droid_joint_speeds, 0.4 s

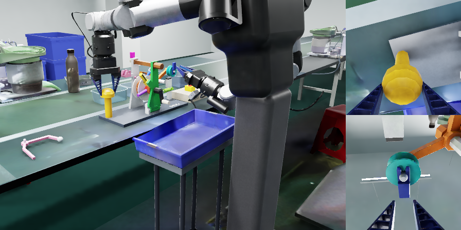R joints -6 -18 46 -82 123 60 -134, 425 -116 186, 96 5 27, -5 100 0, 28. L joints -79 38 -56 -38 76 87 85, 502 242 121, 0 0 -100, -21 -98 0, 56. Camera -569 1004 473, 64 -69 -33, -73 -68 1

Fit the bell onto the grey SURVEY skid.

[0.00, 0.00, 0.00, 0.00, 0.00, 0.00, 0.00, 0.73, 0.01, 0.04, -0.04, -0.13, 0.00, -0.02, 0.63, 0.51]
